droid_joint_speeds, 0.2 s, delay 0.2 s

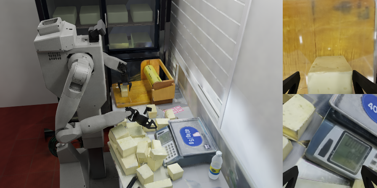R joints 26 -10 0 128 30 -46 27, 437 -237 134, 76 3 -64, 34 -87 36, 89. L joints -30 63 -4 -125 -16 28 66, 297 301 89, 0 -26 -97, -100 1 -1, 74. Camera 167 -1532 1306, 12 82 -56, 99 -15 0

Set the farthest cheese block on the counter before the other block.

[0.00, 0.00, 0.00, 0.00, 0.00, 0.00, 0.00, 0.01, -0.16, 0.03, 0.17, 0.10, 0.05, -0.17, -0.05, 0.17]
